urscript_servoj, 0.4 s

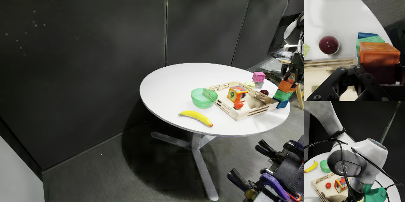R joints -30 26 -23 -117 14 139 -129, 359 -473 144, 0 1 -100, -93 37 1, 48. Camera 198 525 542, 69 -46 -56, -57 -82 -4
servoj([-0.5275, 0.4495, -0.4068, -2.0369, 0.2427, 2.4225, -2.2553])
rq_move(116)

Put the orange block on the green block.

servoj([-0.5260, 0.4445, -0.4070, -2.0495, 0.2425, 2.4337, -2.2581])
rq_move(40)
